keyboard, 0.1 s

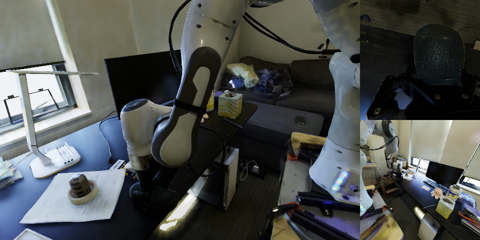R -110 499 422, 4 100 -1, -41 1 -91, 87. Camera 499, -2 44 90, 100 5 0

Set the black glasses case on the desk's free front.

> x1
